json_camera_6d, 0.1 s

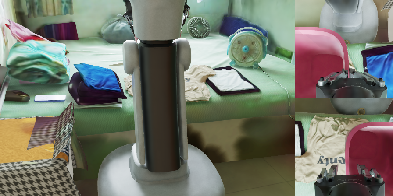R 155 -376 1634, -15 84 51, -96 -1 -26, 50. L -65 -322 1600, 14 97 18, -97 17 -15, 4. Camera 1149, 0 -91 -42
{"right": {"position": [0.155, -0.376, 1.634], "rotation": [0.215, 0.536, -0.817, -0.965, -0.012, -0.262], "gripper": 0.050}, "left": {"position": [-0.065, -0.322, 1.600], "rotation": [0.174, 0.155, -0.972, -0.974, 0.171, -0.147], "gripper": 0.004}}

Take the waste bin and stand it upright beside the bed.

{"right": {"position": [0.155, -0.364, 1.640], "rotation": [0.215, 0.526, -0.823, -0.965, -0.013, -0.261], "gripper": 0.041}, "left": {"position": [-0.065, -0.322, 1.600], "rotation": [0.174, 0.156, -0.972, -0.974, 0.170, -0.147], "gripper": 0.000}}
